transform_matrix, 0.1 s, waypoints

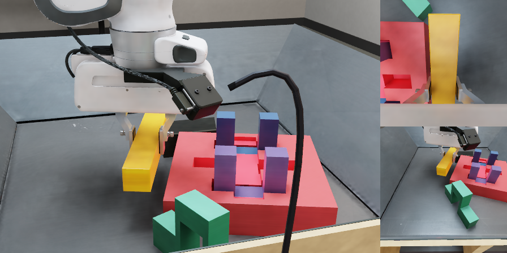R 531 -90 85, 0 0 -100, -95 31 0, 37. Camera 430 -727 390, 23 89 -39, 97 -25 0
matrix: -0.307 -0.952 -0.004 0.531 -0.952 0.307 -0.003 -0.090 0.004 0.003 -1.000 0.085; gripper: 0.037

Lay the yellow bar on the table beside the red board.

matrix: -0.318 -0.948 -0.001 0.496 -0.948 0.318 -0.002 -0.083 0.003 0.000 -1.000 0.037; gripper: 0.000
